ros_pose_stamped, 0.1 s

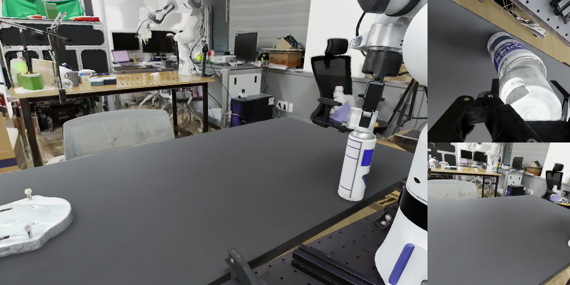R 261 -186 194, -2 18 -98, -53 83 17, 58. Camera -128 437 383, 82 -45 -35, -48 -88 0
pose: {position: {x: 0.2610, y: -0.1857, z: 0.1939}, orientation: {x: -0.275, y: 0.957, z: 0.092, w: 0.016}}
gripper: {position: 0.0585}

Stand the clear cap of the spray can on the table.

pose: {position: {x: 0.2575, y: -0.1826, z: 0.2362}, orientation: {x: -0.269, y: 0.958, z: 0.093, w: 0.016}}
gripper: {position: 0.0191}
